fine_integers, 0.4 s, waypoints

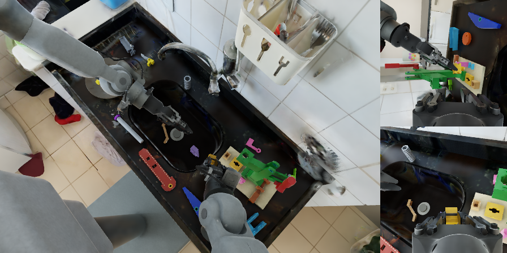R 462 -89 292, 41 43 -81, 47 -85 -22, 24. L 458 29 345, 24 -89 -39, -12 37 -92, 31. Camera 293 -157 1080, 23 25 -94, 73 -68 0
46159,-8909,29214,-26286,-5882,-7307,2386,45754,2903,34466,-3488,24862,-16513,3085

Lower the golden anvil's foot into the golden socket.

50402,-15003,24704,-29535,-2344,-7911,0,45729,2887,34443,-3489,24859,-16528,3143
